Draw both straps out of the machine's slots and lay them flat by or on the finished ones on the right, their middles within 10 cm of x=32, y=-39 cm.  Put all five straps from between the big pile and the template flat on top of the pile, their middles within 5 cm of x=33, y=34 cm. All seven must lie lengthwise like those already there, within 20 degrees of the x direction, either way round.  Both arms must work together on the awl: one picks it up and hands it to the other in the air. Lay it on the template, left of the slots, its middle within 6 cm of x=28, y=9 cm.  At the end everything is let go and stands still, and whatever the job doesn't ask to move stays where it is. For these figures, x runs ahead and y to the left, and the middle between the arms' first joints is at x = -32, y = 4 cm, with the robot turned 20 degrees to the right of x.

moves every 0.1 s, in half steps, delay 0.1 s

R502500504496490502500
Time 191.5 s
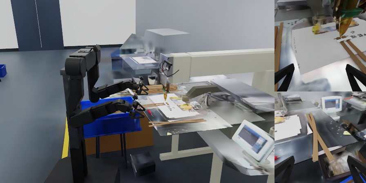C519 R511668625594533494492503400099e394682622 L521672738592538493492500400099e406682759

R503504510495482507500
R509502509489464511493
R516498519483448514493
R519502510475444514490
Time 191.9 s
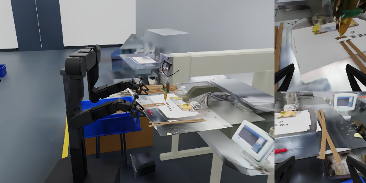C519 R512668630590540516519497402092e398678611 L521672738592538493492500400099e406682759

R519506514478440518494
R520512516478438520490
R523512512478440518493
R523514512478442520490
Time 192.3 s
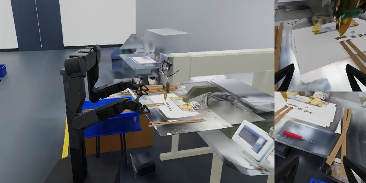C519 R514668637569554548563487424078e413666591 L521672738592538493492500400099e406682759

R523516514478440522494
R525514512478440522491
R527516507478444522494
R525516510478444524490
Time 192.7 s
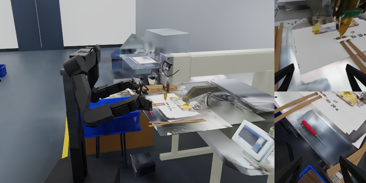C519 R516668642533570563593487465066e435650582 L521672738592538493492500400099e406682759

R523518512478442524494
R528516515478442522491
R527514530480442524494
R524518536480446524490
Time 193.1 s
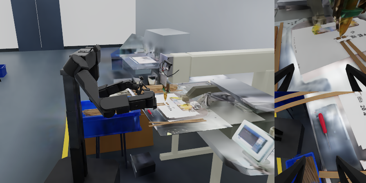C519 R518669645494582557599498514053e459628586 L521672738592538493492500400099e406682759

R525518530478454520494
R512512523479466508493e586352578
R512514539482478498500e553420567
R498530564491496487500
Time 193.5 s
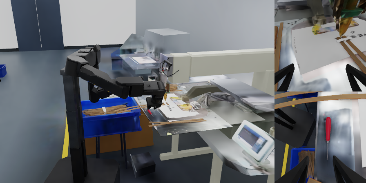C519 R523671651479587544594506533043e476606597 L521672738592538493492500400099e406682759

R483540578507514485500
R470540545505510491500
R474528521504506496500
R491510511e495500492
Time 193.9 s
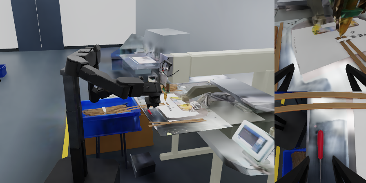C519 R522677663492587548597495525043e476606598 L521672738592538493492500400099e406682759

R489502509e500492500
R494502499
R500496498
hold
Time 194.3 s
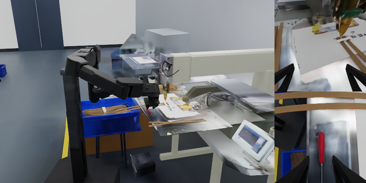C519 R521678665491587549596495526043e476607597 L521672738592538493492500400099e406682759

hold
hold
hold
hold
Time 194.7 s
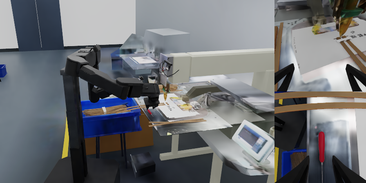C519 R521678664491587549597495526043e476606597 L521672738592538493492500400099e406682759

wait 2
R502504500
R502510500
R504522500
R504532502498502500500
R504536504
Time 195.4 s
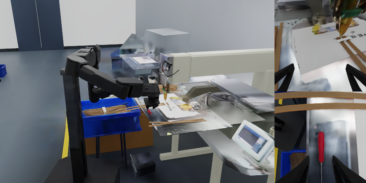C519 R522679664492587550597494525043e476607597 L521672738592538493492500400099e406682759

R501540506498502502500
R501530512500502502495
R499524514500500500495
R499520512
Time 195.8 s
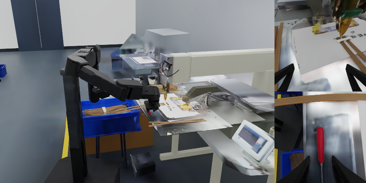C519 R522684663493587549597495523037e476609598 L521672738592538493492500400099e406682759

R497518512
R497516512
R497514512
R499512512
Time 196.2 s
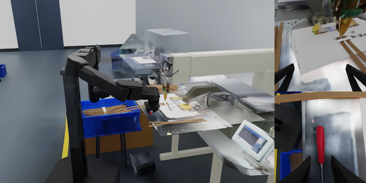C519 R522685663493587549597495523037e476610598 L521672738592538493492500400099e406682759

R499512512
R497512512498498502493
R497510512498498502493
R499506512500498500486
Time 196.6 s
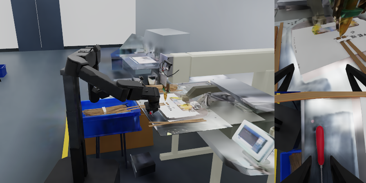C519 R522686664493587549597495523030e476610599 L521672738592538493492500400099e406682759

R500504504500500500486
R500502500500500500486
R498500502500500502489
R500500500500500500492
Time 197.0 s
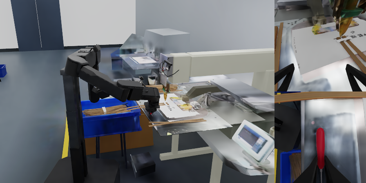C519 R522686664492587549597495524012e476611600 L521672738592538493492500400099e406682759

R500500502500500500492
R500500500500500500495
R500500502500500500495
R500490502 L497498494508504495500
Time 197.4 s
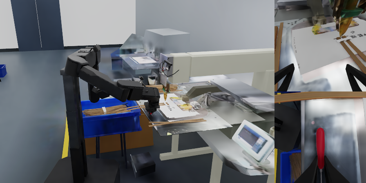C519 R522686664492587549597495524012e476611600 L521672738592538493492500400099e405682759

R500480502 L495494490515508491500
R497460512 L486492477532516483493
R498440520502500496490 L479490474546522475493
R492428545503500490490 L474488464550526473487
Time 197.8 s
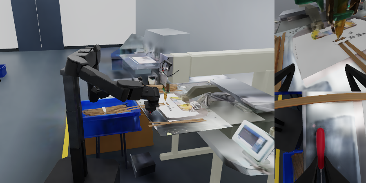C519 R521682668492587549597497523011e476610599 L519670735596527491485522404092e404681763

R484428560503502488490 L476482464551526469491
R471434573503500490490 L474482458549528471488
R470432581503500490490 L474484462551528471492
R472434583503498488490 L474484462553528469489
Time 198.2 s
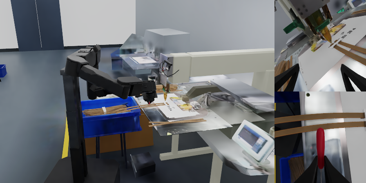C519 R519669681502587550598489516011e477606600 L516665728598509481480560423075e403678773

R467436592503496488490e512498523 L474486462553526471493
R469450575503496492490e510504521 L474486460549526471489
R475460557508496495490 L474482460549528469492
R486486519 L474482462551528469488
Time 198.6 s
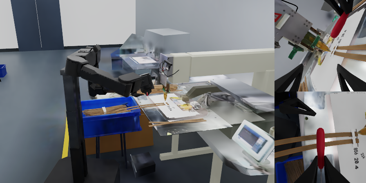C519 R516660695508586551597482516011e479605603 L511662720593497465485588455061e405673783

R490494505 L476480462553526469492
R494496503 L480474464549526469490
R494496503 L480472464545526470494
R494496503 L486482475534518477494
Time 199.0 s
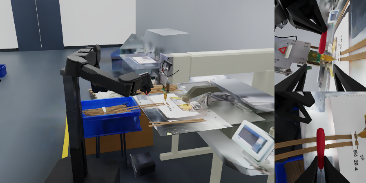C519 R515660695508586551597482516011e479605603 L507659713585493447502600491047e411668792

R494496503 L488488481521514486500
R494496503 L493492489511508493500
L498492496506504497500
L498494498
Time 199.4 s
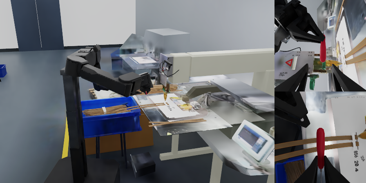C519 R514659695507586551597482516011e479605603 L506658711582494442507600500044e414665795

L498494500
L498496500
L498496500
L498496498
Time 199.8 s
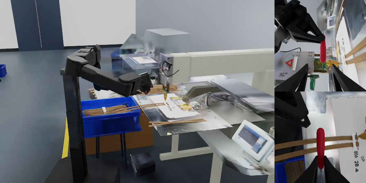C519 R514659696507586551597482517011e479605603 L505658711581494442507600500044e414665796

L498496498
hold
hold
hold
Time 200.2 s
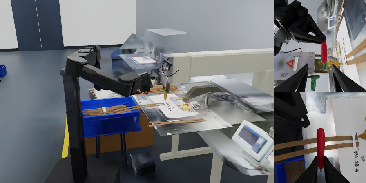C519 R514659696507586551597482517011e479605603 L505657710581494442508600500044e415665796

hold
L506502495
L511504493
L523506484502498500500
L530512475
L535516468
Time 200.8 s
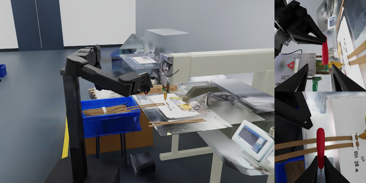C519 R514659696507586551597482517011e479605603 L508657709581494441510599504044e418665794

L535516466498496504500
L528516473
L518510480
L511510487
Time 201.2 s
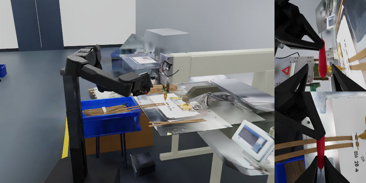C519 R514659696507586551597482517011e479605603 L513658705581495442509599504044e423667791

L505510489
L503508492
L503506492
L503506492496498502492
L503506492496498502492
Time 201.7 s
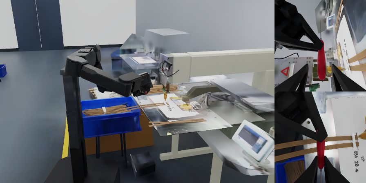C519 R514659696507586551597482517011e479605603 L514659704582495442509600504041e423668790

L501506494498500502485
L500504498500500500485
L500502500500500500485
L500502500500500500486
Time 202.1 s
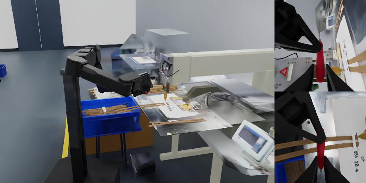C519 R514659696507586551597482517011e479605603 L514659704582495443508600504019e423668789

L500500498498500500488
L500502498498500500491
L500502498500500500495
L500502500500500502495
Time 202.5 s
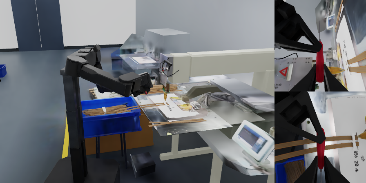C519 R514659695507586551597482516011e479605603 L514659703582495443508600503013e423668789

L498500500500500500495
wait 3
R500502500500498500523
R500500500500500500523
R504502498500500500519
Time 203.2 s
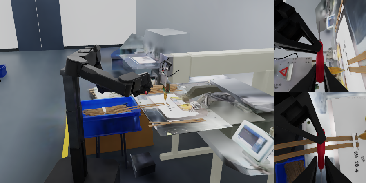C519 R514659696507585551597482517031e479605603 L514659703582495443508600503013e423668788

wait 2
R504502498
hold
R502496496
R501492492
R499480488
R498468482
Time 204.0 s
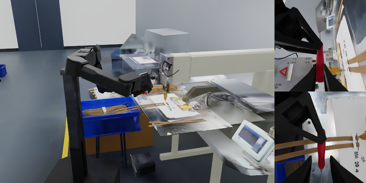C519 R514659695505586551597483517034e479604603 L514659703582495443508600503013e423669788

R502460476 L503502508495496507490
R498460476 L503504514489492511490
R496470482 L503502530474482521490
R497478486 L506502544462474528490
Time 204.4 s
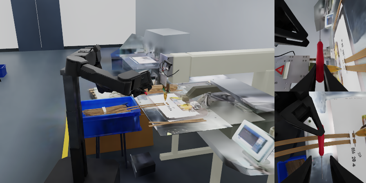C519 R514653691506586551597483517034e478601600 L515661706586499448498600496013e421670787

R495486492500502500500 L505502550461470530490
R495492494502504500500 L507502556459468532490
R489502493506518499500 L508498558457468532490
R483514488510532499500 L508498558459468532490
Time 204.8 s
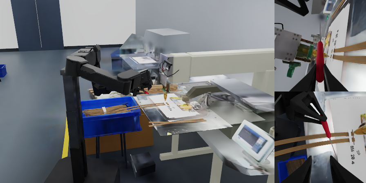C519 R516651691512585552598481508034e476603597 L516665716594511467477591465013e413674780

R460532484514542501500 L508498558459468532490
R452542485516552500500 L508500558459466532490
R443538489520550500500e444602459 L513504555459466530490
R443532493520550500500e445606475 L517508549457468530490
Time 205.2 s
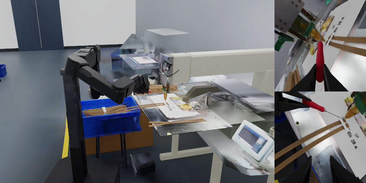C519 R512658686535579551592481466034e468616590 L518668726594529483467568435013e410679771

R444536505522554500508 L527516546459466532490
R447536513520554500508 L538518545459466532490
R445544535522550502521 L542526538457466534490
R450546561524548500518 L540532542459464534490
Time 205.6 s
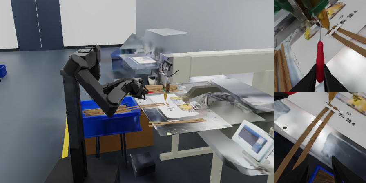C519 R508666683560571538564486425049e460637593 L522672734586550492471538412013e414682759

R446552569522546504525 L540532536459466534490
R452554561518546504517 L537534535459468534490
R468542545512532503515e474574585 L537534529466474525490
R477536534506520503507e476552561 L534536523474480519490
